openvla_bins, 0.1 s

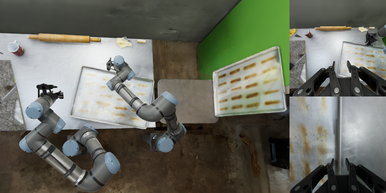R -230 -214 1620, -14 15 98, 16 -97 17, 45. L -566 -26 1166, -11 -31 94, 99 -1 12, 46. Camera 1632, 14 -15 -98

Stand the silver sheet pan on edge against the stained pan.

128 129 130 128 128 128 133 128 128 128 128 128 128 134
